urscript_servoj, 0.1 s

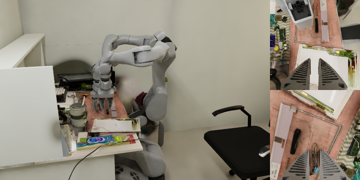R joints 12 -13 -116 -102 30 -59 54, 193 -24 24, 6 -13 -99, 91 41 0, 30. L joints -34 73 127 -137 -45 53 -44, 120 172 116, 1 -26 -97, -100 -6 0, 27. Base. Camera 56 1697 805, -8 -94 -34, -100 9 0
servoj([0.2163, -0.2311, -2.0208, -1.7807, 0.5191, -1.0346, 0.9372]) # right
rq_move(191) # right
servoj([-0.5958, 1.2804, 2.2092, -2.3920, -0.7861, 0.9275, -0.7756]) # left
rq_move(198) # left
set_base([0.000, 0.000, 0.0000])

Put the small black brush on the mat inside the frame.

servoj([0.2750, -0.2488, -2.0192, -1.8145, 0.5144, -1.0053, 0.9755]) # right
rq_move(188) # right
rq_move(196) # left
set_base([0.000, 0.000, 0.0001])
